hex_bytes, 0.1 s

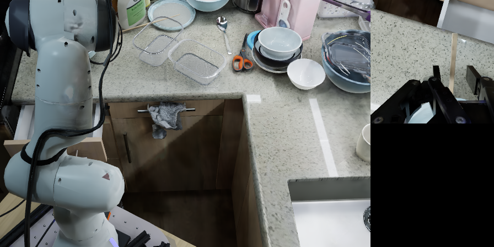R -343 1025 1028, 10 94 -33, -95 -1 -32, 40. Camera 1137, 0 81 59, 100 0 0

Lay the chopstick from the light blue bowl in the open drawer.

8028018118008008008BD
